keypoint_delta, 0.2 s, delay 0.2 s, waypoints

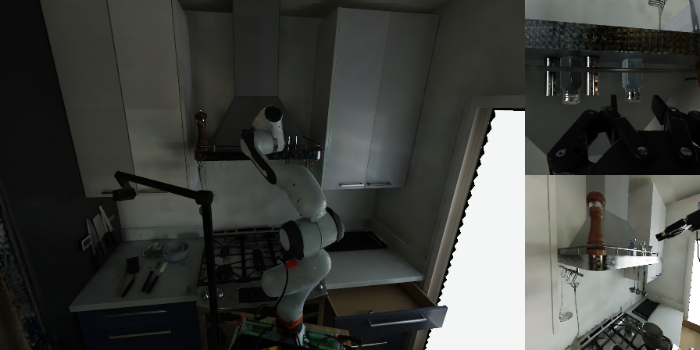R -52 158 1196, -27 38 88, -96 -2 -29, 51. Camera 1051, 0 29 96, 100 -1 0

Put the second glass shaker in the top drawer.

R475478540502489506494492501
